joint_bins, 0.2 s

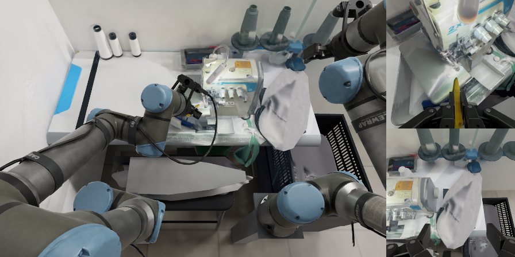R joints -73 -55 -112 -78 82 16, 378 -368 404, 47 -2 -88, -2 -100 1, 87. L joints -105 -72 -143 -22 79 18, 353 15 175, 47 -35 -81, -60 -80 0, 12. Camera -160 32 919, 50 -2 -87, 0 -100 2

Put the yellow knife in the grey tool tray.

128 128 128 128 128 128 254 165 123 138 109 98 179 0
